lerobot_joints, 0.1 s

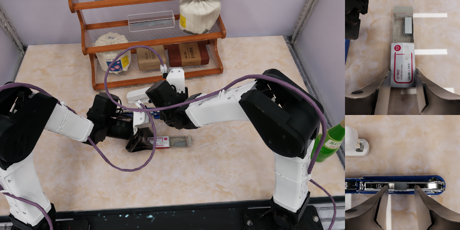R joints 47 110 62 2 39 31, 369 -42 50, 81 -5 -59, -3 -100 4, 40. L joints -27 107 38 25 55 39, 262 33 22, -1 -92 -40, -100 1 1, 38. Camera -128 -8 745, 56 -3 -83, -6 -100 0
{"right_j1.pos": 46.9, "right_j2.pos": 110.4, "right_j3.pos": 61.5, "right_j4.pos": 1.6, "right_j5.pos": 39.2, "right_j6.pos": 31.1, "right_grip.pos": 45, "left_j1.pos": -27.0, "left_j2.pos": 107.3, "left_j3.pos": 38.2, "left_j4.pos": 24.6, "left_j5.pos": 55.0, "left_j6.pos": 38.7, "left_grip.pos": 42}

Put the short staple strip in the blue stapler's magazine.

{"right_j1.pos": 50.1, "right_j2.pos": 104.5, "right_j3.pos": 60.9, "right_j4.pos": -8.3, "right_j5.pos": 39.4, "right_j6.pos": 36.2, "right_grip.pos": 45, "left_j1.pos": -27.0, "left_j2.pos": 107.3, "left_j3.pos": 38.2, "left_j4.pos": 24.6, "left_j5.pos": 55.0, "left_j6.pos": 38.7, "left_grip.pos": 39}
